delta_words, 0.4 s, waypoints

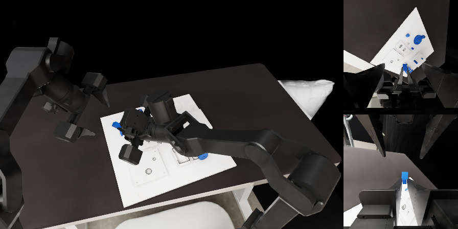R -145 530 456, -82 38 42, 29 -36 89, 9. L -203 492 457, 36 90 23, 34 -36 87, 85. Camera 708, 0 72 69, 100 0 0

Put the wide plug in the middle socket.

R tipaway 0 close 6 L right 14 down 4 tipnear 5 ccw 3 tipright 3 open 1
